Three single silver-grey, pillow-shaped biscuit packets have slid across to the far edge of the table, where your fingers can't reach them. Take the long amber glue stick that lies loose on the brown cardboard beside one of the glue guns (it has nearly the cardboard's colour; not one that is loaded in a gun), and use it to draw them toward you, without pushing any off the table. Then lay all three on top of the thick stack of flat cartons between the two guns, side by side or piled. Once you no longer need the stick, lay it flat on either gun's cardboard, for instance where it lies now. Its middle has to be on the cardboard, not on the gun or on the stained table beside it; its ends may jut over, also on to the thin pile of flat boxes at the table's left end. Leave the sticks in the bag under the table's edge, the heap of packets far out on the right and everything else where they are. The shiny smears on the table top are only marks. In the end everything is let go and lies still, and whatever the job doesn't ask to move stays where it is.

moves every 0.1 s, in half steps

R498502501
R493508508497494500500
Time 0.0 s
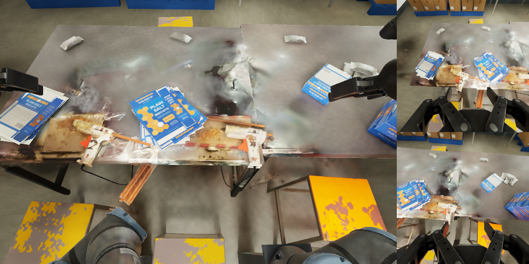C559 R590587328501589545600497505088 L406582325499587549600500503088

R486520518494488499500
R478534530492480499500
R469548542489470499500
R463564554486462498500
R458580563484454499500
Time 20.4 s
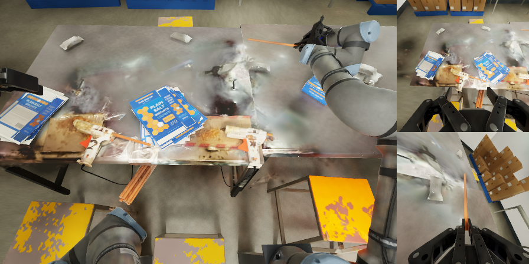C559 R625654473459565564525440576011 L406582325499587549600500503088

R334546605490522493490
R267560634490532493490
R300548611492528493490
R255548615495534494490
R315534581499526496490
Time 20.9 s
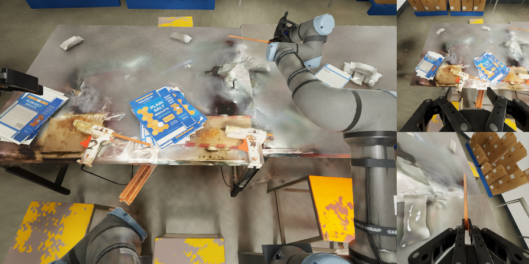C559 R596661489470569566533443575011 L406582325499587549600500503088

R263534586502532496490
R215532583506538498490
R262526564506532501490
R226522554510536503490
R299516534508526504490
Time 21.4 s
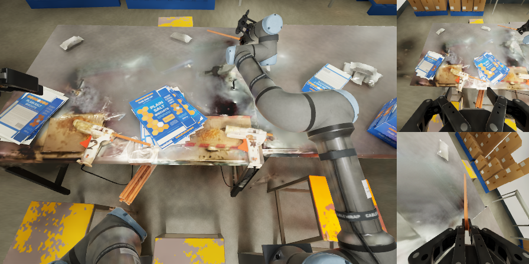C559 R559665501482568571545441567011 L406582325499587549600500503088

R274512525512528506490
R265508512513530507490
R270504503515530509490
R307502495513524507490
R367502494510516507490
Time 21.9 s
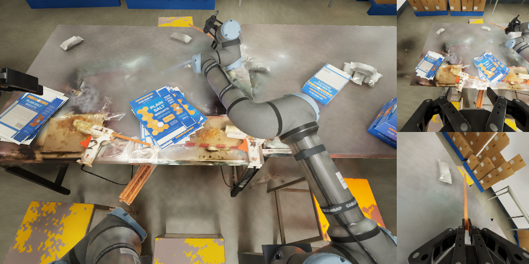C559 R526666503491563577556439556011 L406582325499587549600500503088

R420504494506510505490
R459504496504506502490
R482504499
R492504499
R496504501
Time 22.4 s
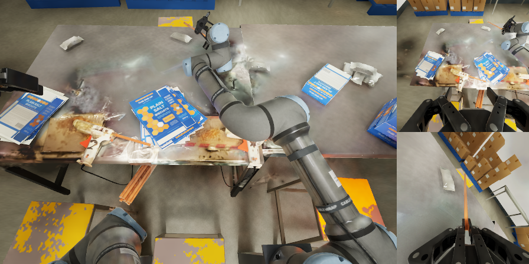C559 R519665502493561579558438553011 L406582325499587549600500503088

R498504501
hold
hold
hold
hold
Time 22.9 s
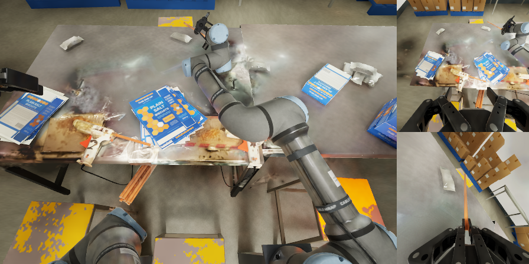C559 R519666502493561579559438553011 L406582325499587549600500503088

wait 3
R502510499
R502520499
R502530499
R502536499
R502542499
R502544499
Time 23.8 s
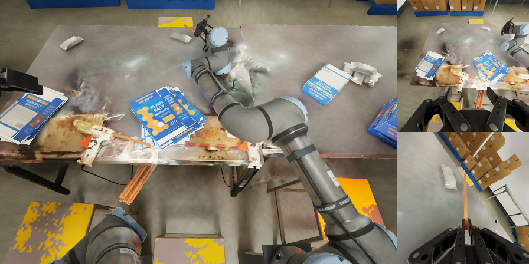C559 R519669502493561579559438553011 L406582325499587549600500503088

R503544500
R503546500
R492536493501492502490
R482522486501484502490
R471512479501474502490
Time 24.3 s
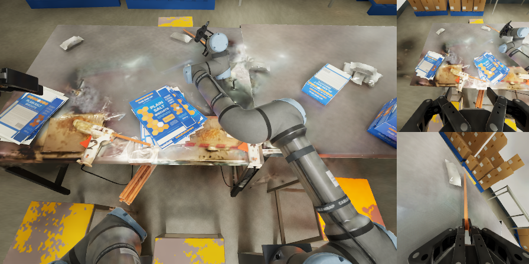C559 R518676501491561579557439554011 L406582325499587549600500503088

R465502477500468500490
R459494476501460502490
R457494477500454500490
R458494474501450502490
R459492473501448502490
